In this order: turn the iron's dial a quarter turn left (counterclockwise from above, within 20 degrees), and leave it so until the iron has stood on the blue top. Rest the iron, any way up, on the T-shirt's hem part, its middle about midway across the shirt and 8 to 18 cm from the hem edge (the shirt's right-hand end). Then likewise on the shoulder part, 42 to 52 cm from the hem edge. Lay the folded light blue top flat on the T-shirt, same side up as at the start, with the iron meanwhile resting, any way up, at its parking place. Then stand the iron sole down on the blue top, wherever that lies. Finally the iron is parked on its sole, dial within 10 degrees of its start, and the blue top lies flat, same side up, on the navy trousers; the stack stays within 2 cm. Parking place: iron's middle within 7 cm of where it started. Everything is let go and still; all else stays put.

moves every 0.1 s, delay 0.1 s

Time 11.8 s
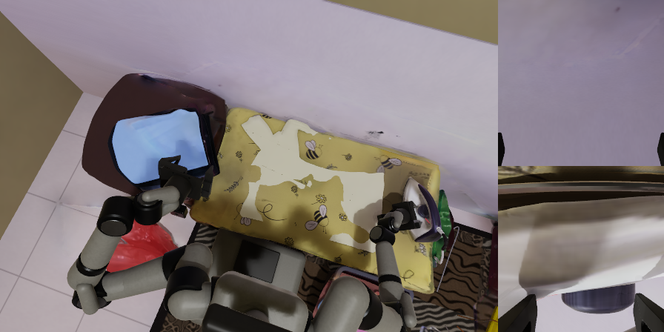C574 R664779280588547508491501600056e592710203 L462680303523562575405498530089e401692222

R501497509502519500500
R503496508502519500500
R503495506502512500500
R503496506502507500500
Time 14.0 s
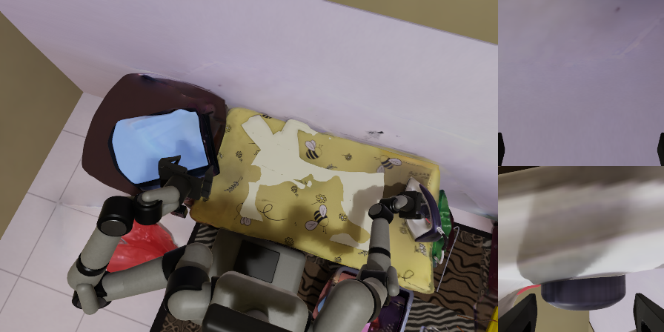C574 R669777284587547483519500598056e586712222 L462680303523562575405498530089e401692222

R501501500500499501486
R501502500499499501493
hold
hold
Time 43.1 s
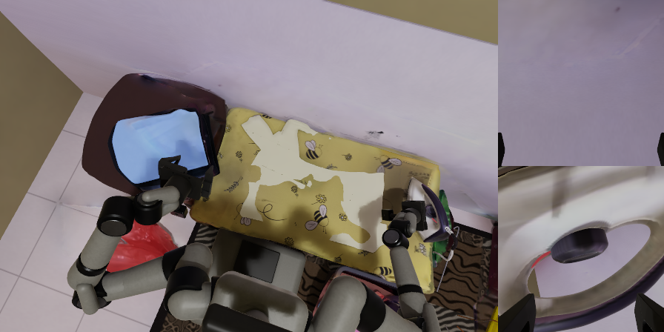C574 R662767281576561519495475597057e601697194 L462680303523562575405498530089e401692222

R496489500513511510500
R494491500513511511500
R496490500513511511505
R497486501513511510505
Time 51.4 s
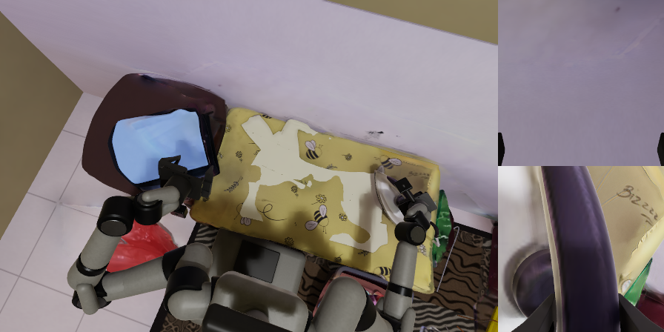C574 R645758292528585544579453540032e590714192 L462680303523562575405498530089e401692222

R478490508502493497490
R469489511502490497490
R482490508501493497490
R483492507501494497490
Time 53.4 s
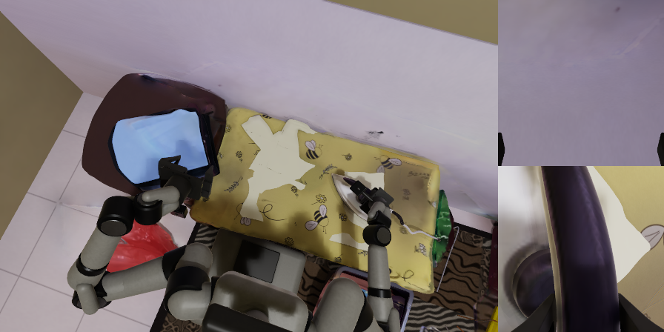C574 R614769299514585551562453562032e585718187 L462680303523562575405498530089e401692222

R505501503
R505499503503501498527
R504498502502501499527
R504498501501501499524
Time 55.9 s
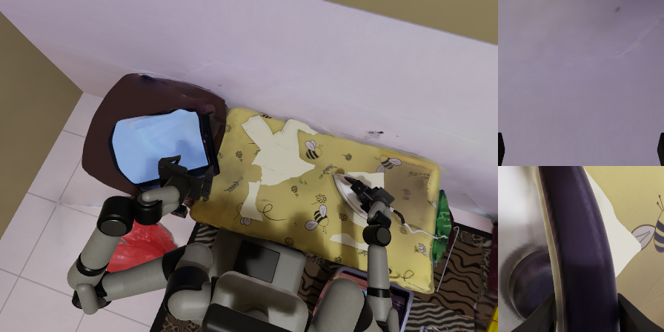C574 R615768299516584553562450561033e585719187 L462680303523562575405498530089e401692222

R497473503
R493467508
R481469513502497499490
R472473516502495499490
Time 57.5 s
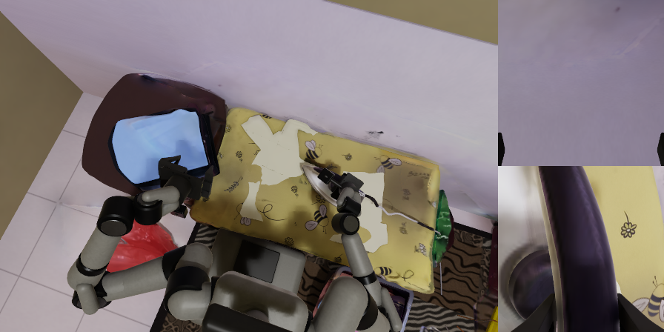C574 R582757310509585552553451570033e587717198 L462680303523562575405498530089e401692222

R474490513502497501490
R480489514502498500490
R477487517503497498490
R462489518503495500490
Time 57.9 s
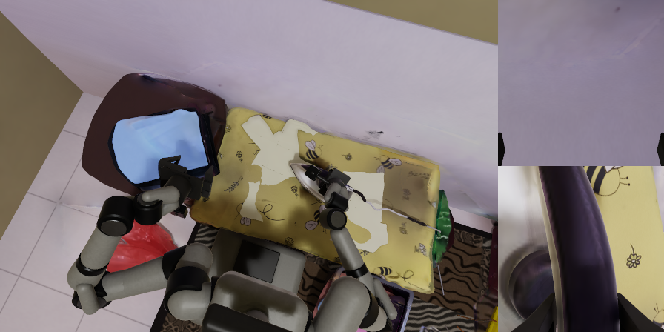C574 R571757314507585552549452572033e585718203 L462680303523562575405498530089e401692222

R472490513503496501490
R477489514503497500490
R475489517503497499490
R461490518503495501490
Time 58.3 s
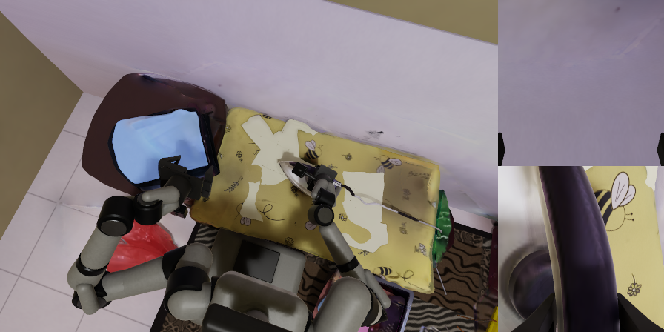C574 R561757317504585553546452574033e582719208 L462680303523562575405498530089e401692222

R472490513502497501490
R476491514503498500490
R474492517503497499490
R462493518503495500490
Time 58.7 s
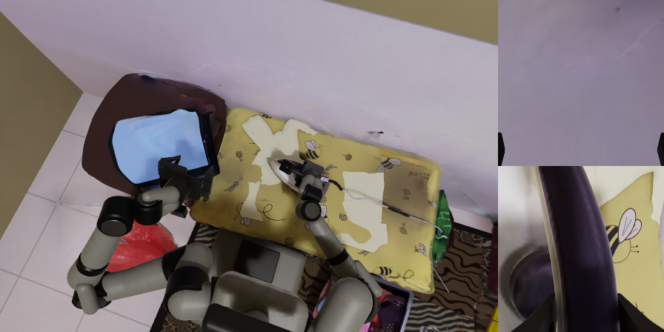C574 R549759321501585552542452577033e578720215 L462680303523562575405498530089e401692222

R461497517503495501490
R470499516504497501490
R479497514504498500490
R483499511504497501490
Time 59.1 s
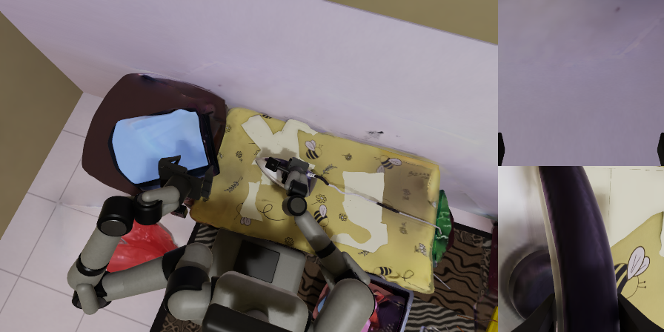C574 R538762325499586552539453579033e572722221 L462680303523562575405498530089e401692222

R486502508503497501490
R489504506503498501490
R493499506
R494496507
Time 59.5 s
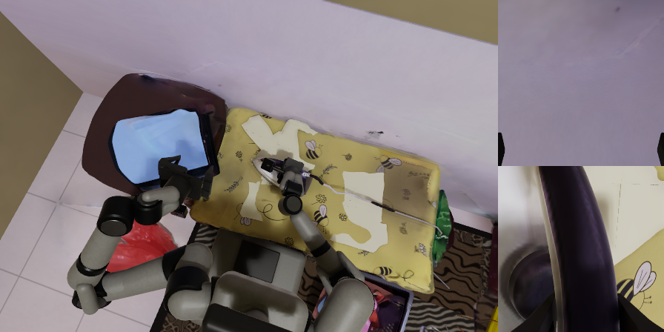C574 R534767326498585553537452579033e569723221 L462680303523562575405498530089e401692222

R495497507
R495499505
R495501504
R496501503
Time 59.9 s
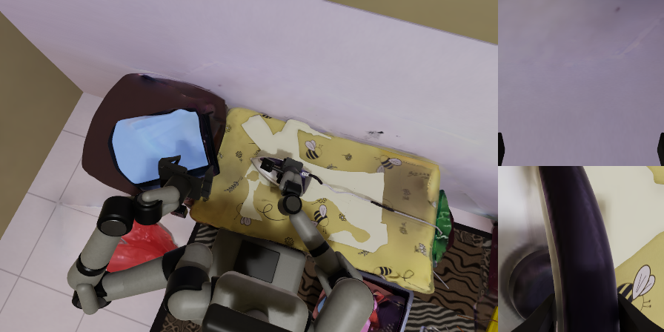C574 R534768327498584554537451578033e568724221 L462680303523562575405498530089e401692222

R496501503
R496503502
R496502502500500501527
R496500502500500501527
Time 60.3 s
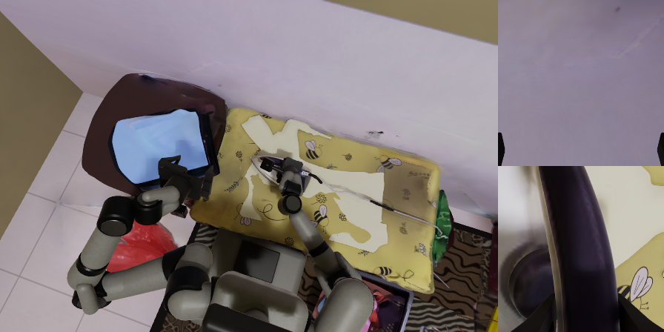C574 R534768328498583555537449578033e567725221 L462680303523562575405498530089e401692222

R496499501500499500524
R497499500500499500505
R498501499
R498501499
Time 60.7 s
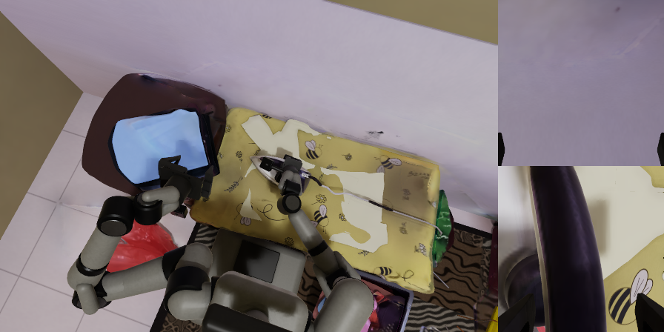C574 R533768328497583555537450578058e567725221 L462680303523562575405498530089e401692222

R498501499
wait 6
R499500499500500500460 L497501503500499498500
R500500499500500500460 L494502506499498497500
R500497500500500500460 L488504514498494493500
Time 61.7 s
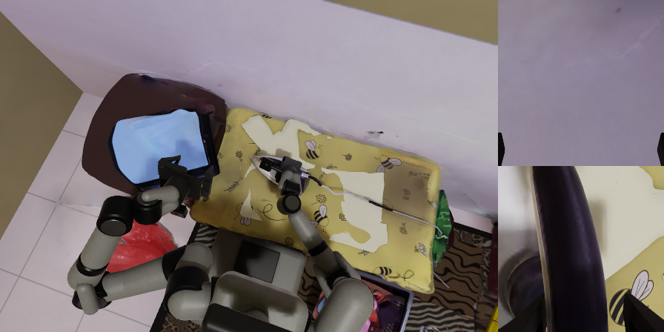C574 R533768328497583555537450578044e567725221 L462680303523562575405499530089e401692222

R501493501501501500469 L483505519497492490500e505516505
R502487501501501500469 L478506524496490486491e506520506
R501480501500501500469 L476502526498489486491
R501481503 L483499519499492490494
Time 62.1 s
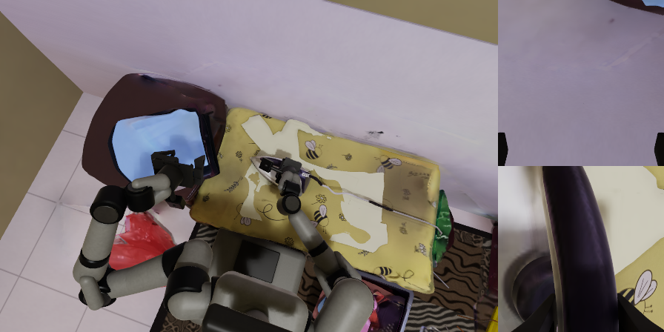C574 R533768327497585553537452579032e567724221 L455684311524564573403515519083e402697223

R505475506504501500490 L483502518498493490495
R509469505504502500490 L480505523497491487495
R507474504503502500490 L482505519497492490500
R517477502504504499490 L483503518498493490495e504510507
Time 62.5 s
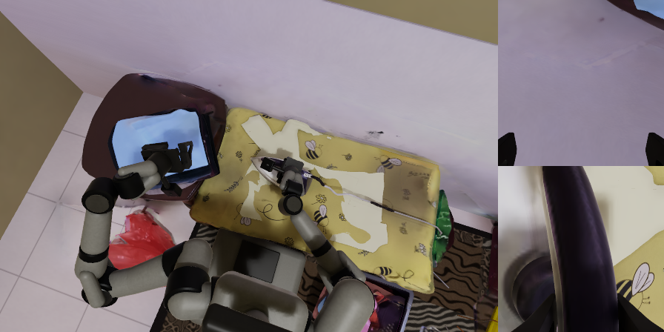C574 R534763326497585552538453580032e570722221 L448686319525563573405530507075e403699224

R527479497503506499490 L480504524497491487494e504511510
R525483498502505499490 L480503520498491490500
R530487498503506499490 L484500515499493492495
R532486495503507500490 L485503517498493491495
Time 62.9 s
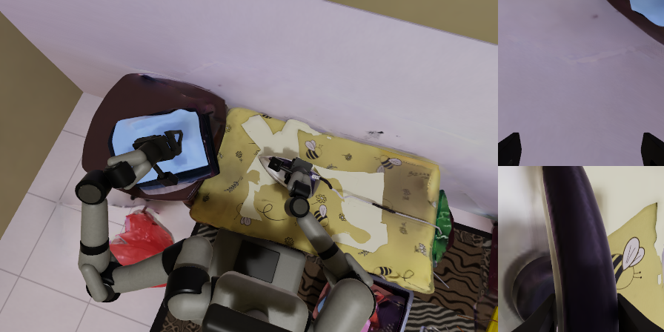C574 R541759323500585552541452578032e574721219 L441688326527562573410543496069e404702226

R539486493503508500490 L481505521497492489500
R540490492502508499490 L482504520498492490494
R538491491502508499490 L483504520498492490494
R538491491502508500490 L483504520497493490500
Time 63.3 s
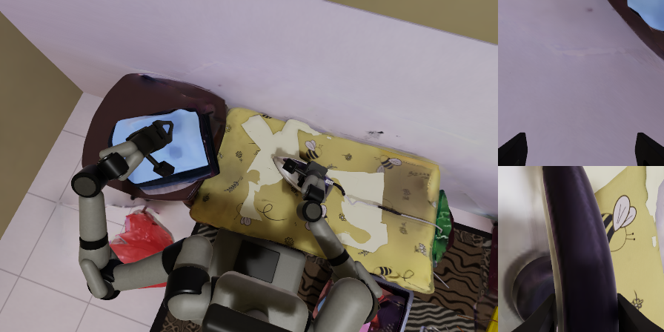C574 R555757319505585553548452573032e579720213 L435690334528562574418555485061e404703228

R526490496502506500490 L489501513498496494500
R526491496503506499490 L490501513499495494495
R529491494503506500490 L488503517498494491495e501502508
R541490493503508498490 L482506521497492490500
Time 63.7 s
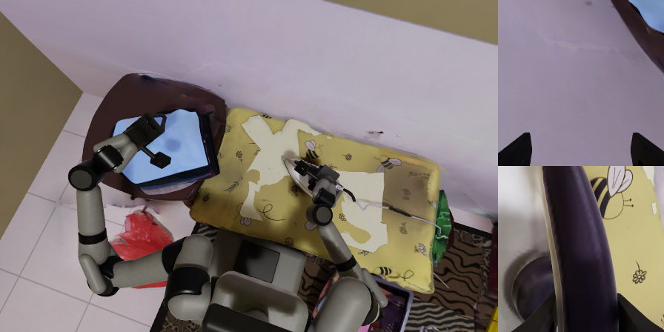C574 R565757315507585552555453569032e581720208 L430692339529561574426563477056e404702230

R529490497503506497490 L487501513499495494500
R523490497503505499490 L488500512499495494495
R528490495503506500490 L487503517498494491495
R542490492503508498490 L483505520497492489500
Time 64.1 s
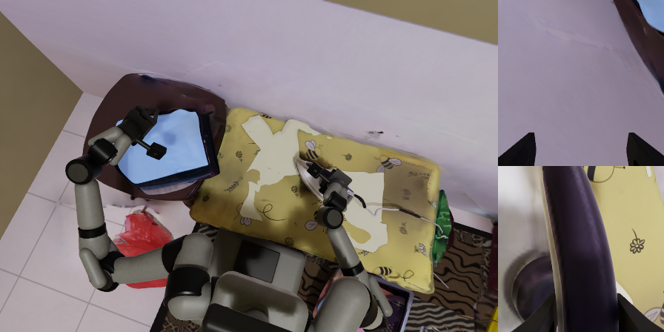C574 R574757312511585551559453566032e583719204 L425693344529560574434569470053e404702233

R528490496503505497490 L490501513499495494500
R523491497503504498490 L490500513499496494495
R529491495503505499490 L487502517498494491495
R541490493503507497490 L482504520497492489500
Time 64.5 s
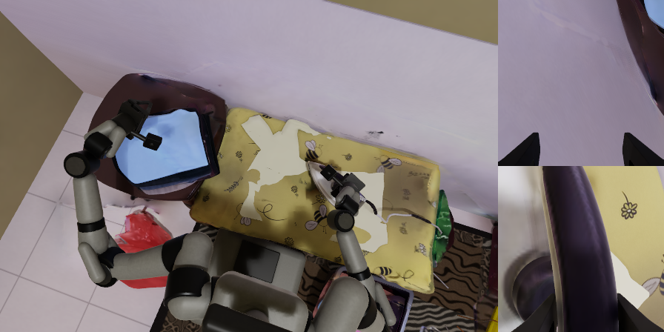C574 R587758308515586549565454560032e584719199 L418695352529560575446575461047e403701236

R527489497503505497490 L492500512499496493500
R522491497503504498490 L493500512499496494495
R529492494503505499490 L490502515498494491495
R542489492503508497490 L487504518498492489500
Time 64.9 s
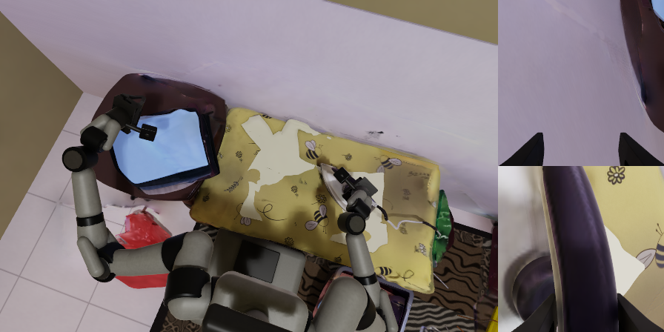C574 R596758305519586548569454556032e585719196 L414697356530559575455578456043e403700239

R528489497502505497490 L492500511499495493500
R525492497502504498490 L498501508500495494500
R530492494502505498490e497503496 L499503508499493492500
R543491491502508497490 L500507508499492490500
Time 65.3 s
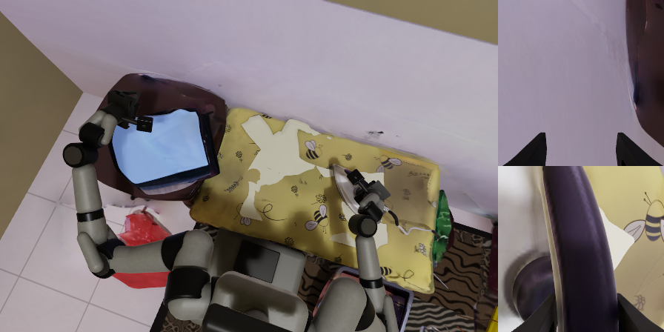C574 R609757301523585547573453550032e585719193 L410699362528558577471581450040e403699241

R527491496502505498490 L500504505500495493500
R523492497502504499490 L504504503500494494500
R528493494502505499490 L507505502500492492500
R541491490502508497490 L510510501500491491500
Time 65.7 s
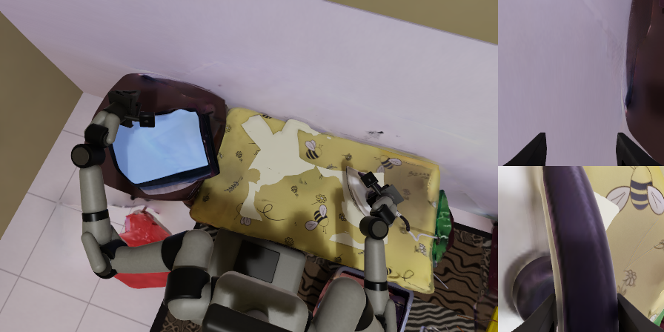C574 R620757297527585545576453544032e584720192 L410701364526556579484583447040e404702240

R528490496502505497490 L504508500500494494500
R524490498502504498490 L505507500500494494500
R531490496503505498490 L506508501499491492500
R543488492503508497490 L510512500499491491500
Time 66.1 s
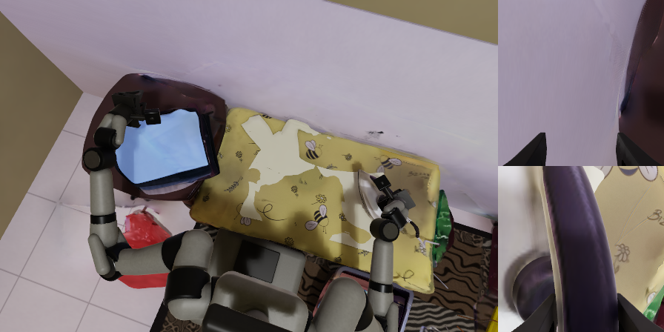C574 R631759293529586542580454539032e584720192 L413702364523553582498584446040e406705239

R530486497503506496490 L505508500500494495500
R526489499502504497490 L503508500500493495500
R531490497503505498490 L505509501500491493500
R543489492503508497490 L508511500499491492500
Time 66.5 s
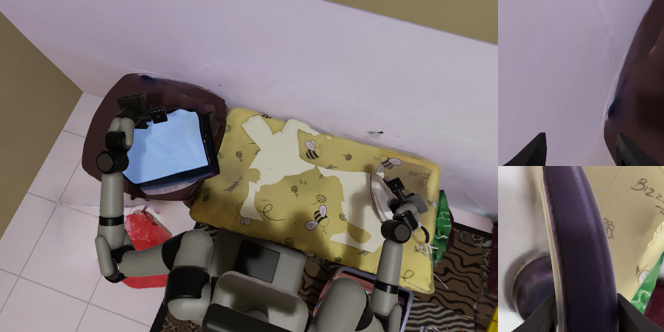C574 R642759290532586540583454533032e585720193 L416705365520551584512583446040e408709237

R531486496503506496490 L504506500500494495500
R527487500502504496490 L504505501500493495500
R532490498502505497490 L505508501500490493500
R541491493502507496490 L509510501500490492500
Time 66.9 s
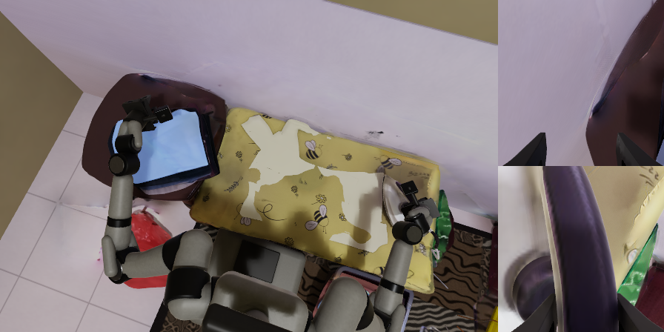C574 R652761286535586537585454526032e586719195 L418710364515551585526581447040e410712236

R542493493503508496490 L509508501501488490500
R538496497503506496490 L510510502500486488500
R527501499503504497490 L512513501500485487500
R518505501503503497490 L510510502500485488500
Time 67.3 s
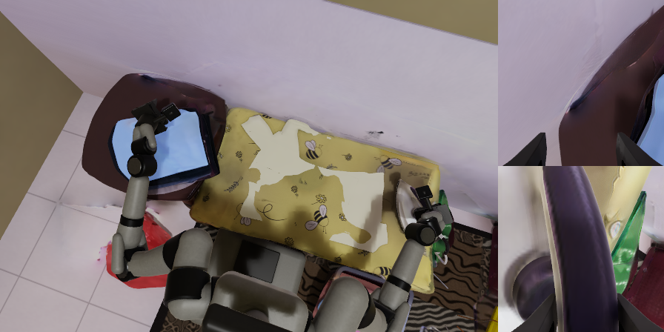C574 R665765281540586533586453519032e587718199 L422715364507551586547574452040e414716237

R511504504503502497490 L511509502501485488500e512508510
R507503506502500497490 L511509502501485487500
R504503504 L512510501500485487500
R503503502 L513512501500485486500
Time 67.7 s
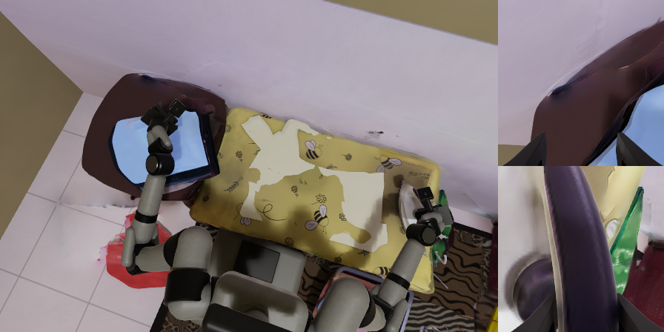C574 R669769282542584534585451517032e586718202 L426721365496551586568565465040e419720241

R502502500501501499527 L513510502501485487500
R501501500500501500527 L512511502500485487500
R501501499500501500524 L512511502500485487500
R501500499500500500506 L510511502500484487500
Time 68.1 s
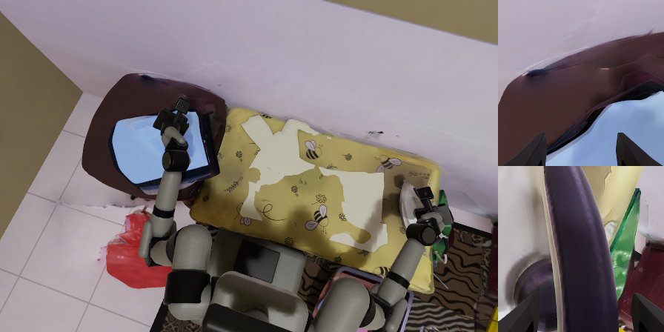C574 R669769282543584535585450516055e586718203 L431726365489553584584550480040e430726246

L511513502500484486500
L512513502499485486500
L508508501499491492500
L507507501500492493500
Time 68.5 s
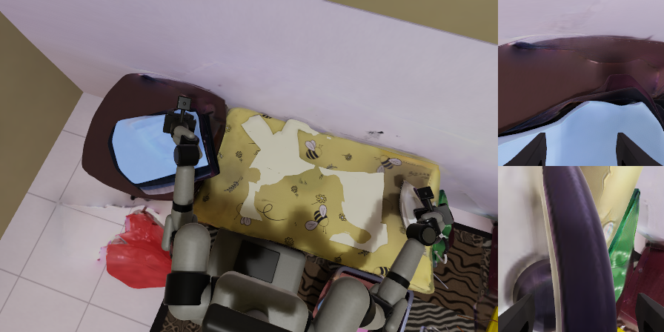C574 R669769282543584535585450516058e586718203 L436731366482556581594534498040e446730251

L504508500500490493500
L507510500499490492500
L504505500499494495500
L504504500500496496500
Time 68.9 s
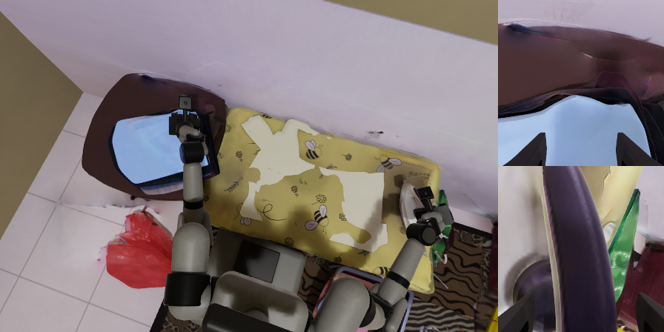C574 R669769283542584535585450516058e586718203 L438734366478558578596525509040e455731253

L503505500500495496500
L504507500499493495500
L503504500499493496500
L502502500500495496500
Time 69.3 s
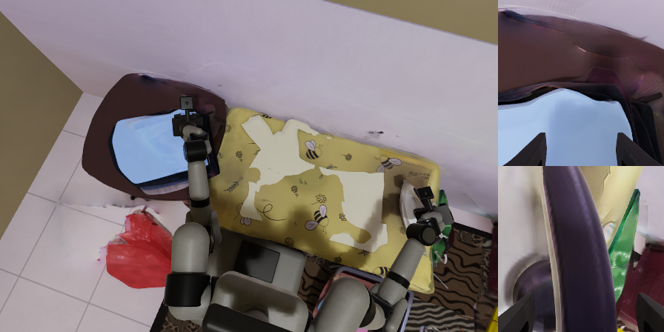C574 R669769283542584535585450516058e586718203 L440736366477560577597520514040e461731254

L501504499500495496500
L499504499500496498500
hold
L498500500
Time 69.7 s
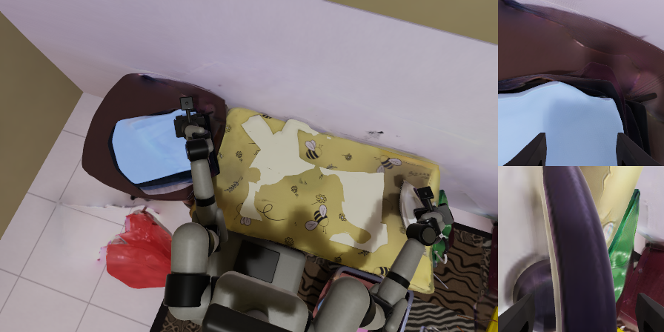C574 R669769283542584535585450516058e586718203 L441738366475561575597515520040e466731255

L498499500
L498499500
hold
hold
hold
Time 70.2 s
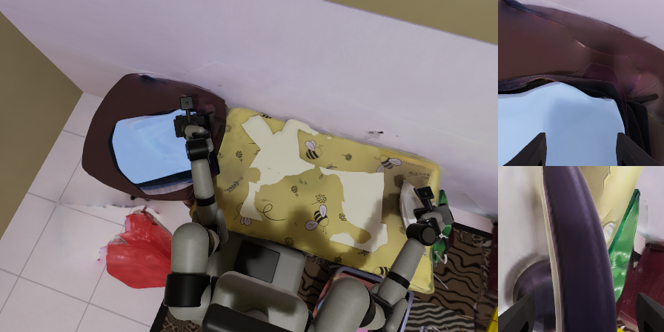C574 R669769283542584535585450516058e586718203 L441737366475561575597515520040e467730255

hold
L501504500
L503508501
L507516503
L510522503
L513526502
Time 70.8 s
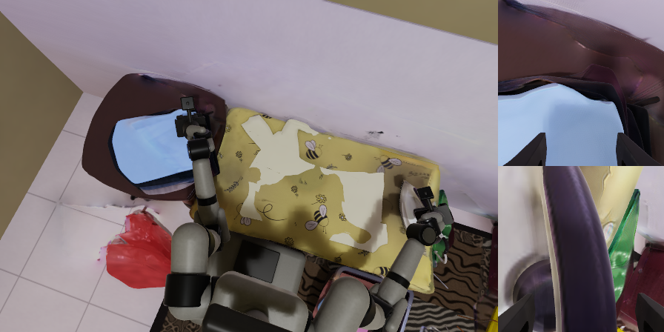C574 R669769283542584535585450516058e586718203 L441740367474560575596515521040e468731255

L511525501
L509520501499501500500
L507510501
L506508501
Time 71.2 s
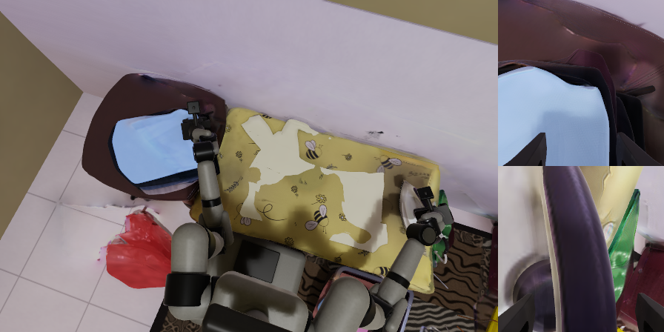C574 R669769283542584535585450516058e586718203 L444749368474561575597515521040e471731253

L504508502
L505511500
L504510500e508500498
L504506500e508500499
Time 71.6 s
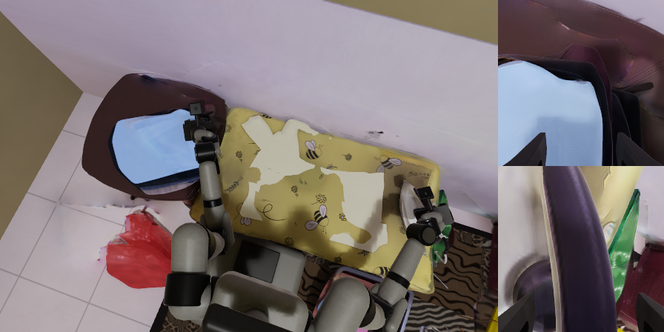C574 R669769283542584535585450516058e586718203 L445751368473561575596516521040e472731253

L505506501
L502507500
L501507499
L501506499
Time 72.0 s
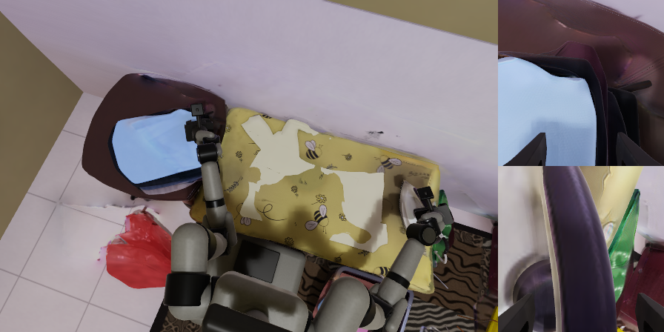C574 R669769283542584535585450516058e586718203 L446753368474561575597516521040e474731252

L501505500
L501503500500500500460
L500502499500500500460
L500501500500500500475
